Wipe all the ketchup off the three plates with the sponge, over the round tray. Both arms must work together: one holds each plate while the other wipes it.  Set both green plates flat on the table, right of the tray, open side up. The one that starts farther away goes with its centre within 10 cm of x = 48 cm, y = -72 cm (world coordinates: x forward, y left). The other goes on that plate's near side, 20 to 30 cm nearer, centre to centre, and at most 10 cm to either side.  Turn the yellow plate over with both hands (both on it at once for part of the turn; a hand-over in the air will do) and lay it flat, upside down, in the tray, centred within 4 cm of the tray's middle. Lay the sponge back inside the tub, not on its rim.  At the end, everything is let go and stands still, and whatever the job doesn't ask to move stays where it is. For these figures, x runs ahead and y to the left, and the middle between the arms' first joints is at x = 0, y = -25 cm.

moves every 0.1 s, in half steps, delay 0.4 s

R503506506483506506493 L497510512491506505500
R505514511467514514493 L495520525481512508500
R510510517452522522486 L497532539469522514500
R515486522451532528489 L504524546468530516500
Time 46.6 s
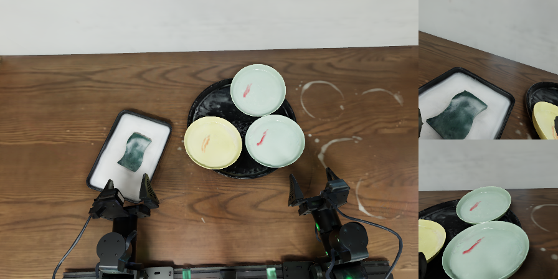C569 R564684300481511598598507518096 L449683296493511599596472509095

R517478526449536532484 L508508551472538519500
R515480528449538532489 L510504553474540519500
R514482531452538534484 L509504555474540521500
R510482533452538534489 L505502558477540523500
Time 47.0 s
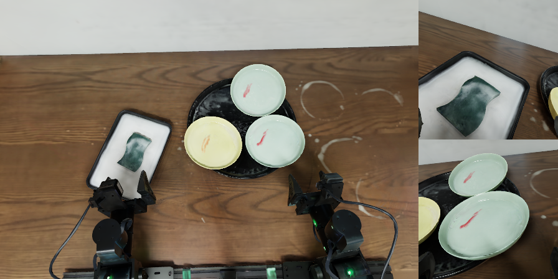C569 R565692301485535592598514510082 L445691300494526596596477512095

R510482535450540534485 L499502559477538523500
R505484538450538534489 L495504557475536523500
R499486542452536536490 L493504561477536523500
R497490543452534536495 L490506564477534523500
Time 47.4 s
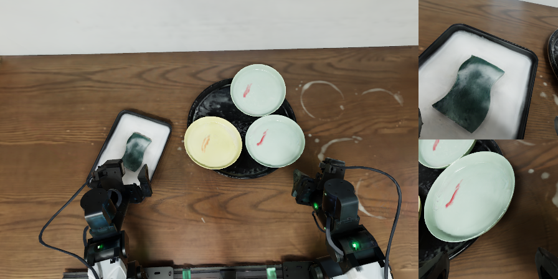C569 R567696303494567574596525485060 L445698308507548587599484501095

R496496547452534536500 L487508562479532523500
R495504555452534536500 L487508560479532523500
R494524569467526530500 L491498545490524517500
R494542581483518522500 L492488531502514514500
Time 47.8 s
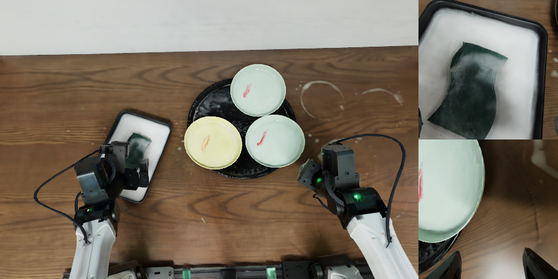C569 R570700305497592540585524452043 L444704317516570570599492485095

R493526559496508515500 L494484519507508509500
R493502541503504510500 L496486515505504505500
R495482529509504507500 L498486514505504505500
R497478529511504505500 L496486515504502503500
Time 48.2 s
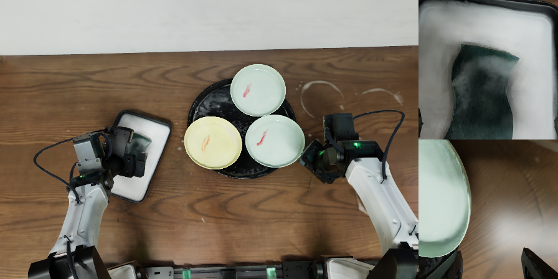C569 R571705311490598517574519435043 L442707322519578559597495476095

R499480528511502505500 L497490512
R499480528510502503500 L499494508
R499484522506502503500
R497490512
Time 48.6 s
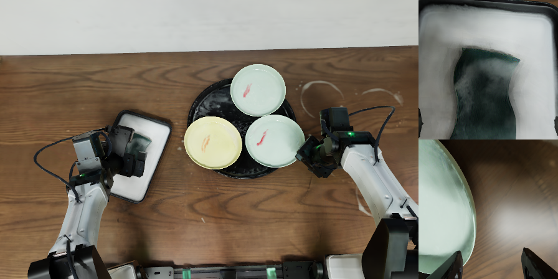C569 R570710314487598513572518433043 L442706323519578560596497473095

R498498504
hold
hold
hold
